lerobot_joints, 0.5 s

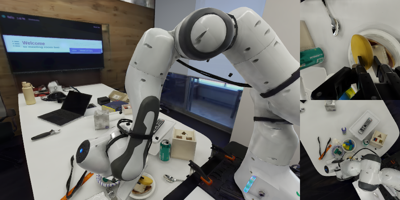R joints 46 48 0 -112 -32 124 68, 367 256 80, -2 -64 -77, -7 77 -63, 20. Camera -34 567 641, 71 -63 -33, -66 -75 3
{"j1.pos": 46.5, "j2.pos": 47.9, "j3.pos": 0.1, "j4.pos": -112.4, "j5.pos": -31.7, "j6.pos": 124.0, "j7.pos": 68.1, "grip.pos": 23}

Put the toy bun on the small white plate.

{"j1.pos": 48.0, "j2.pos": 52.1, "j3.pos": -1.4, "j4.pos": -107.9, "j5.pos": -33.7, "j6.pos": 124.4, "j7.pos": 70.4, "grip.pos": 0}
